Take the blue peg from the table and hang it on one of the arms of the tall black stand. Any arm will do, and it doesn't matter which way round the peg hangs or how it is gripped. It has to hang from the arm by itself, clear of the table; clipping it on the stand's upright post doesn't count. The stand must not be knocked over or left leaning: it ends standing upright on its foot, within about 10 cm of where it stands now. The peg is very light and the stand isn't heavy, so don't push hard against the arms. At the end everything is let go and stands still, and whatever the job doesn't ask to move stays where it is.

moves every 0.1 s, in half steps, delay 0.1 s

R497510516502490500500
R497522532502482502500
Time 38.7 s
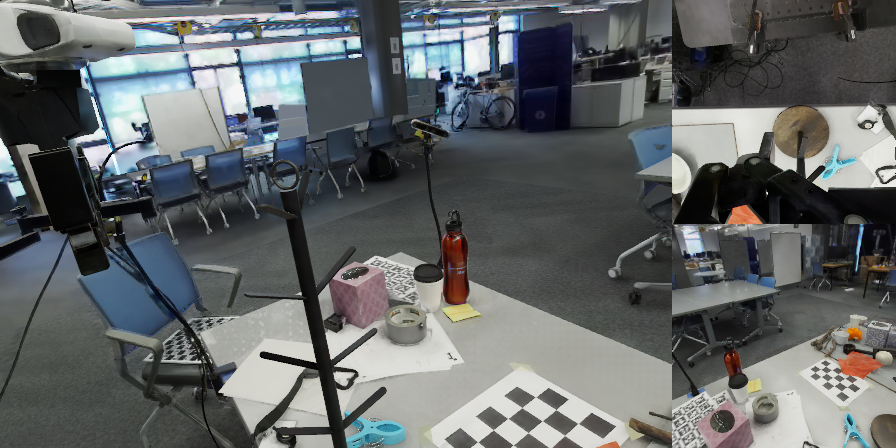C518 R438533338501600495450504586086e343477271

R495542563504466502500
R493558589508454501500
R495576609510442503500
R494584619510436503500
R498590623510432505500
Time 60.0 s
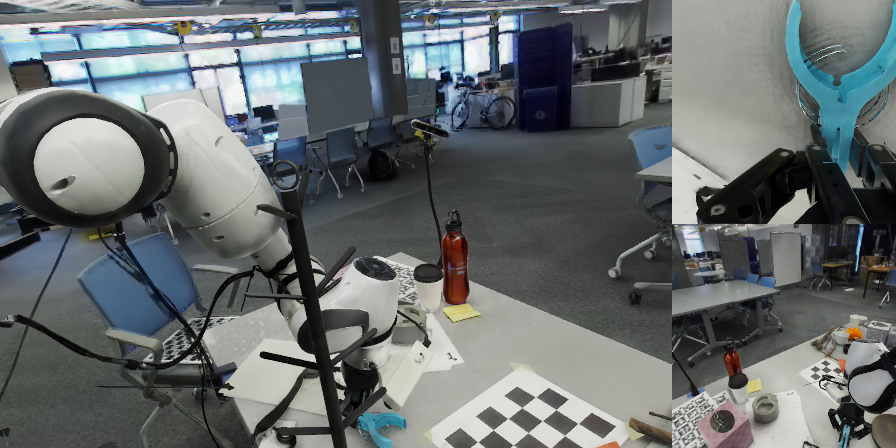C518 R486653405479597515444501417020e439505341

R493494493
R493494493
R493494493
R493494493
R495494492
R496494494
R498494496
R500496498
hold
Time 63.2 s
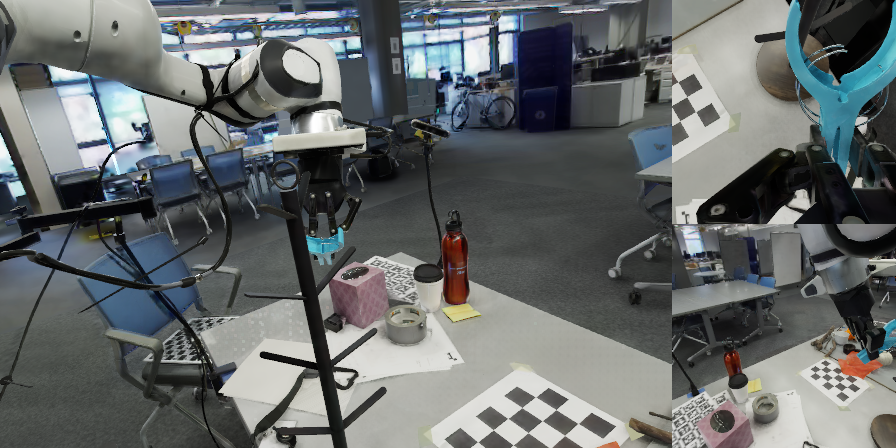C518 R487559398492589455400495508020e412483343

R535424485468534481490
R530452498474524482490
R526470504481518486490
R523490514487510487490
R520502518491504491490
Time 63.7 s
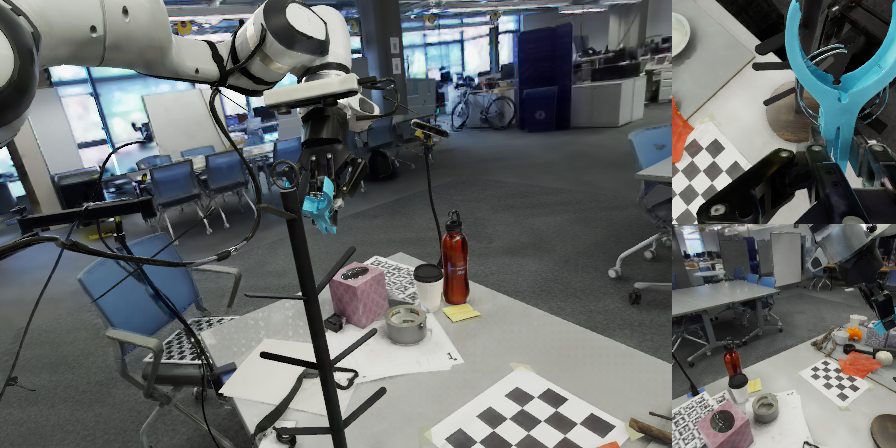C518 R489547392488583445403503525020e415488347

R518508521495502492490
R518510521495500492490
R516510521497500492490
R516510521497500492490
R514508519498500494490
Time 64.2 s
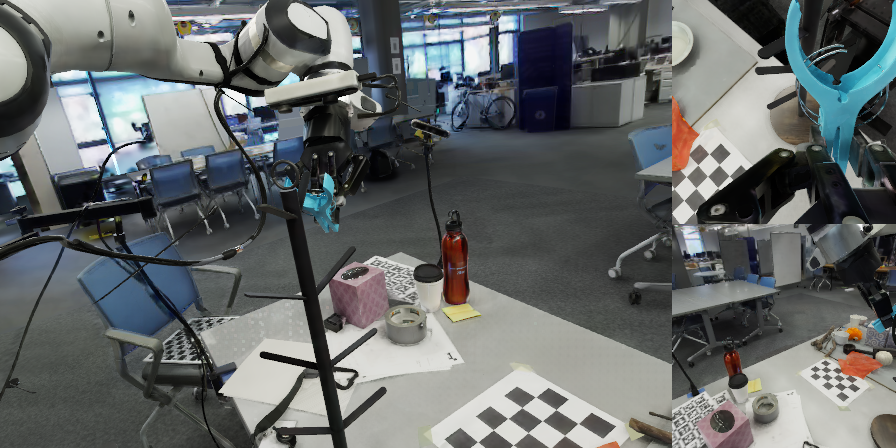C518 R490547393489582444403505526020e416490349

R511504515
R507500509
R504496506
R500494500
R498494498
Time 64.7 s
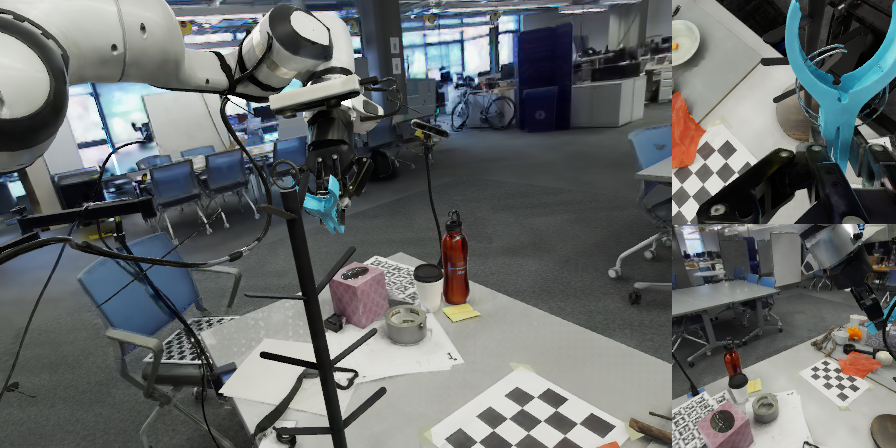C518 R492548395491582443404507526020e417493351

R498498496
R496500496
R496500498
R496500498
R496500498
R496500498
R496500498
R496500498
R492494479
R491488465
R488484455
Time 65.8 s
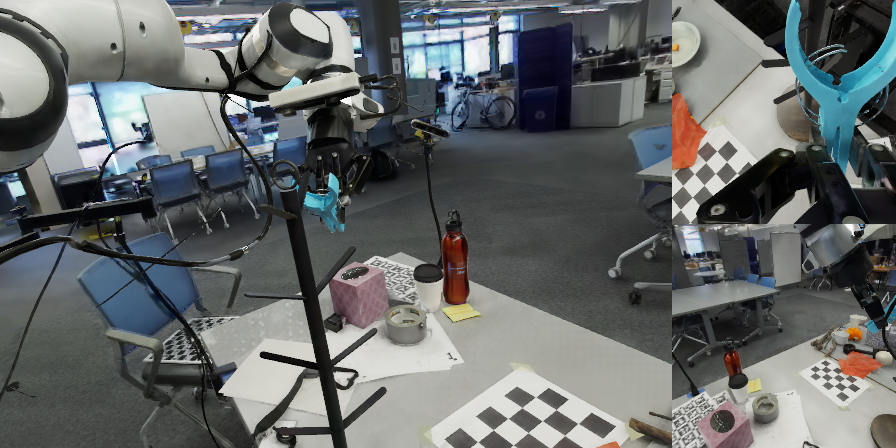C518 R491547394490581442404507526020e417492350

R493486464
R493488468
R496494472
R496498476
R498500478
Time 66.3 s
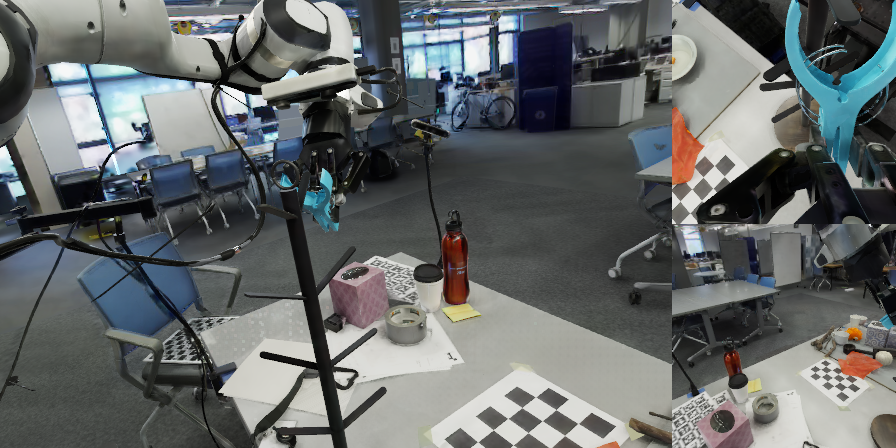C518 R489544387488581442404505527020e415486346

R498500480
R498498480
R499498482504496496490
R501498486504496496490
R503500492504496496490
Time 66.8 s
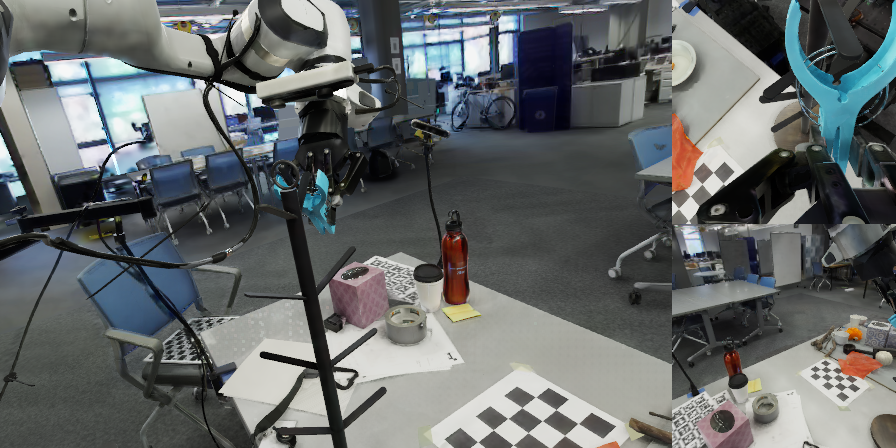C518 R488544384488581442404505527020e413483343

R504502496502496496490
R506502500502496496490
R506504502502496496490
R506502502
hold
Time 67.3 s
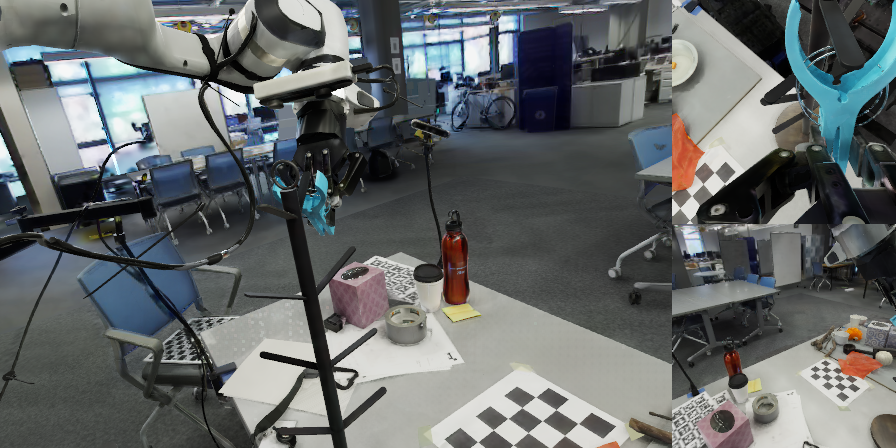C518 R488544383490581442404506526020e412482341

hold
hold
hold
hold
hold
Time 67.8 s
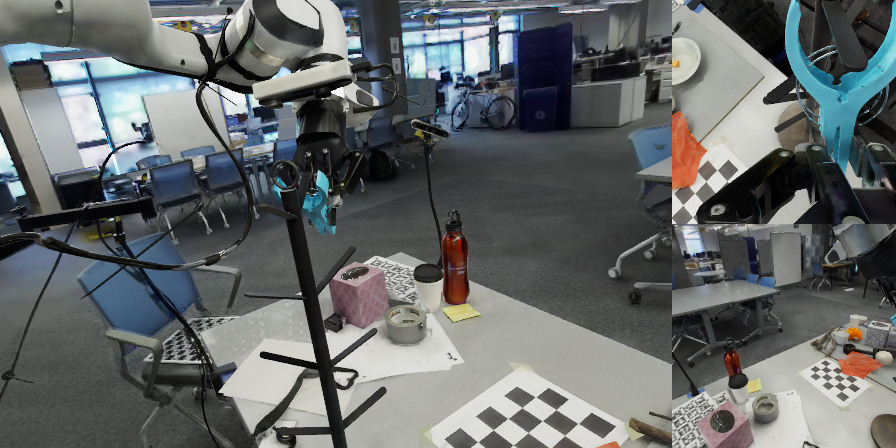C518 R489544383490582443404507526020e411481341

hold
R500500500500500500540
R500498500500500500540
R500496498500500500540
R498492496500500500540
R498492494500500500540
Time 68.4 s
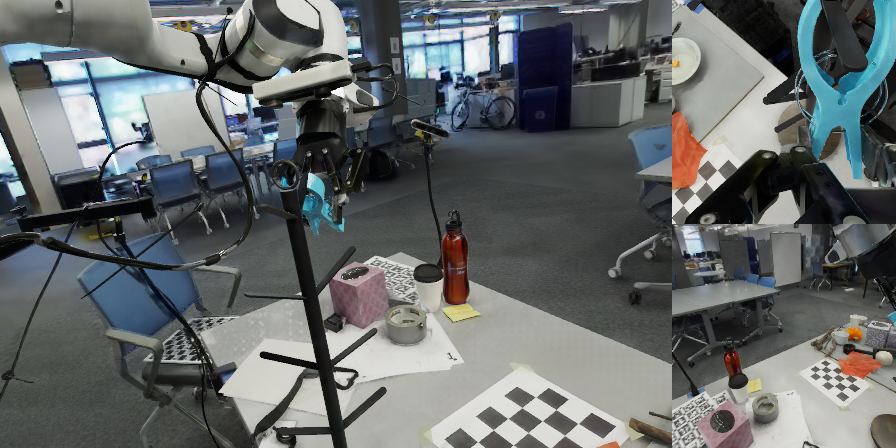C518 R489544383491582443404507526052e411481341

R498492494500500500539
R498494494500500500529
R496496496500500500521
R499478512500500500512
R502458526
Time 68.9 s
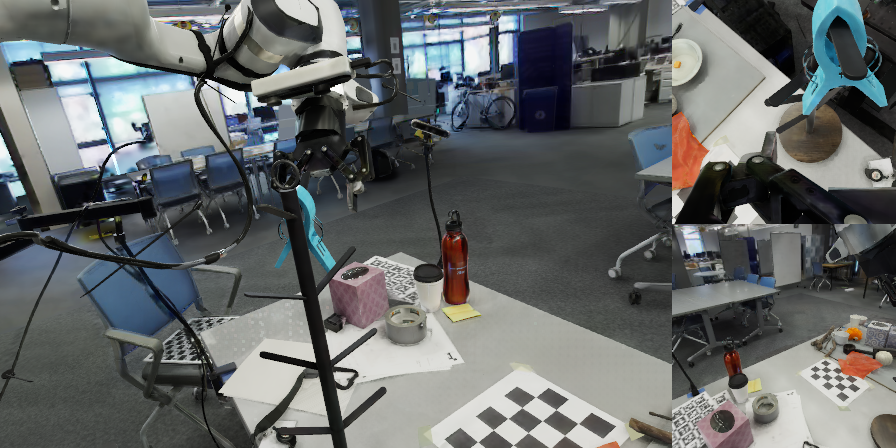C518 R489543382491582443404507526086e411481341

R506432546504500500500
R509412561508502501500
R512416569516502501500
R514428573522502500500
R514460553518502503500
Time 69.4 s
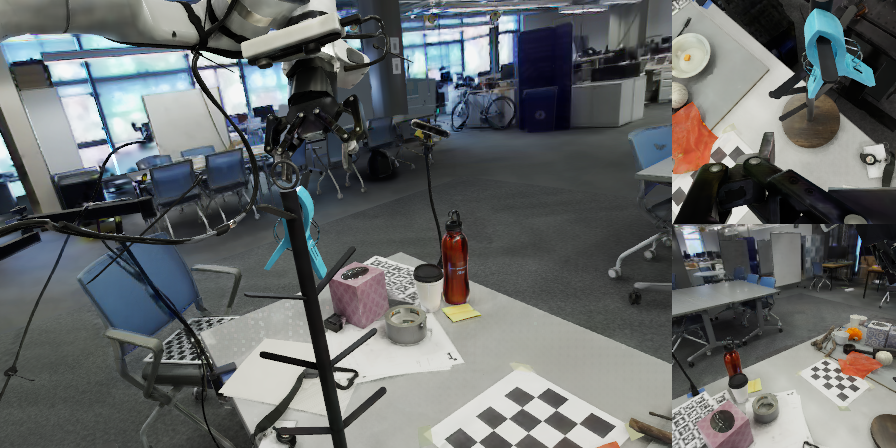C518 R489527390495586449404509525086e412483343

R511484535510502505500
R506504522505502508500
R503512518503502508500
R501514516501502508500
R497512514501502508500
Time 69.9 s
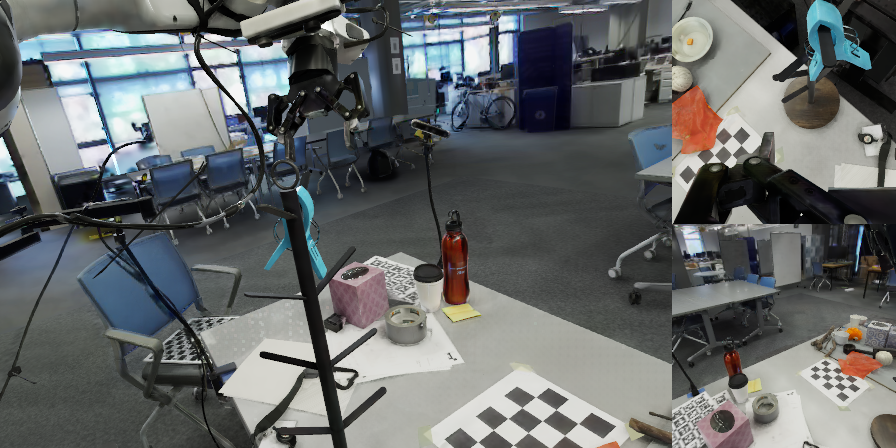C518 R490525393494587452404507526086e416487345

R501506512502502506500
R505498512
R503488510
R501482508
R496484504
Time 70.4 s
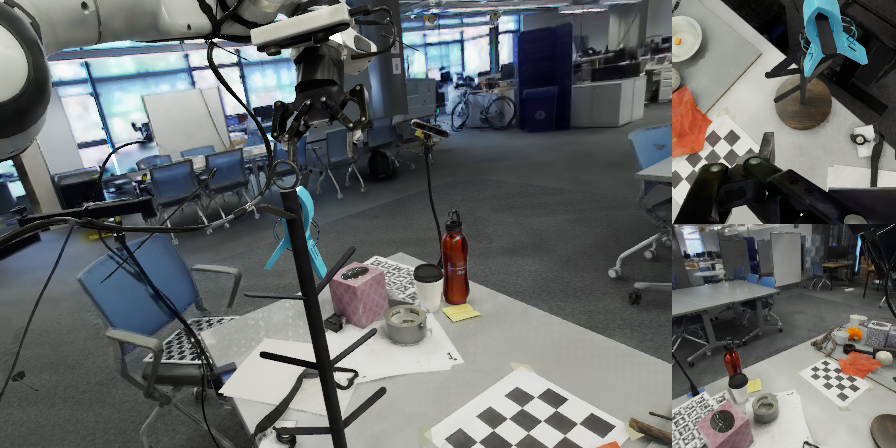C518 R491527394491588453404505527086e418490347

R496492502
hold
R498504498
R498504496
R498504496
R498504496
R498502498
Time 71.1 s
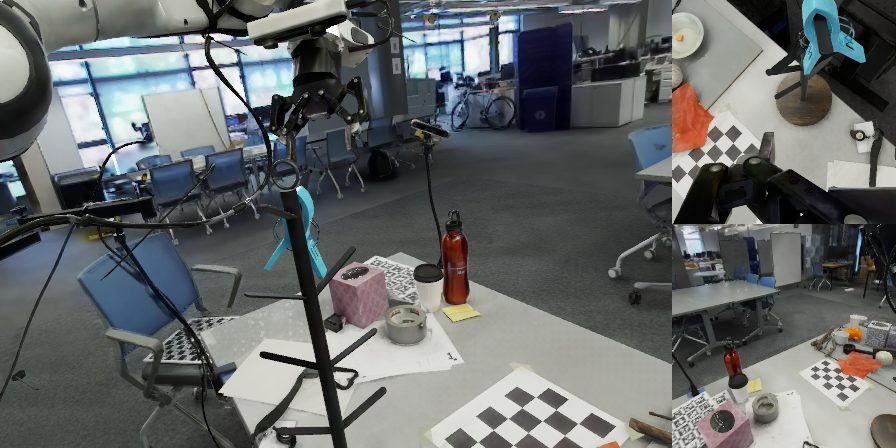C518 R491526395492588453404505527086e418490347

hold
hold
hold
hold
hold
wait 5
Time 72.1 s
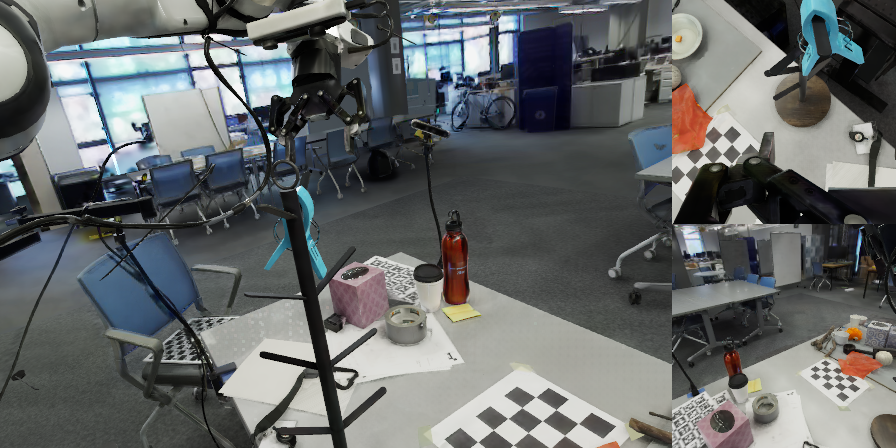C518 R490525395492588453404505527086e418489347

hold
hold
hold
hold
hold
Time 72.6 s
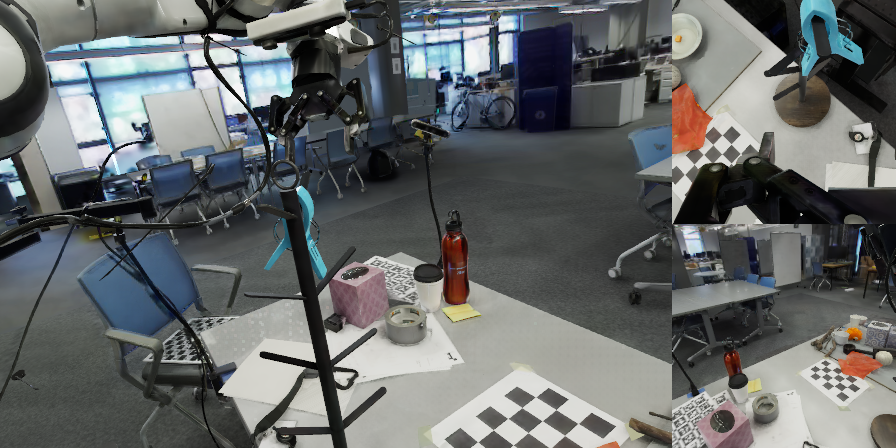C518 R490525394491588453404505527086e418489347

done
